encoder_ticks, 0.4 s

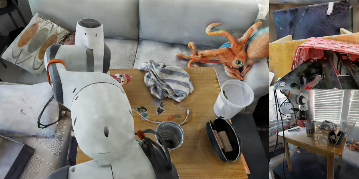R joints 14 22 14 -97 5 113 107, 551 319 34, -16 13 -98, 98 16 -14, 14. Camera 143 24 800, 53 13 -84, 25 -97 1
2210,2296,2207,945,2110,3339,3268,14

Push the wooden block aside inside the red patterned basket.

2217,2301,2206,952,2103,3338,3288,25
